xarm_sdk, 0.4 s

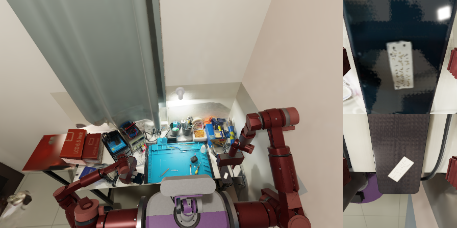R 341 -345 67, -10 0 -100, 5 -100 0, 87. L 340 341 21, 0 0 -100, -96 29 0, 91. Camera -100 40 1159, 68 -1 -74, -5 -100 -3
right.set_servo_cartesian([340.6, -345.2, 67.0, -179.8, 5.7, 2.6])
right.set_gripper_position(808)
left.set_servo_cartesian([340.5, 340.6, 20.6, 179.8, -0.2, -106.7])
left.set_gripper_position(837)

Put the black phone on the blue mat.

right.set_servo_cartesian([342.7, -345.7, 67.0, -179.8, 5.6, 2.7])
right.set_gripper_position(794)
left.set_servo_cartesian([340.9, 337.1, 22.4, 179.9, -0.1, -106.6])
left.set_gripper_position(534)
